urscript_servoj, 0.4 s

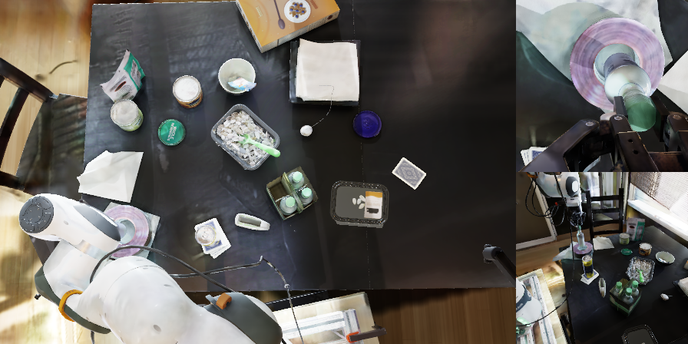R joints 10 15 30 -124 -11 137 120, 432 359 217, 0 1 -100, 95 30 0, 26. Camera 283 -24 1352, 18 -4 -98, -20 -98 0
servoj([0.1804, 0.2622, 0.5154, -2.1638, -0.1834, 2.3892, 2.1014])
rq_move(180)

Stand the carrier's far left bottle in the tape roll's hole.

servoj([0.2037, 0.3307, 0.4810, -2.1843, -0.2394, 2.4699, 2.1371])
rq_move(255)
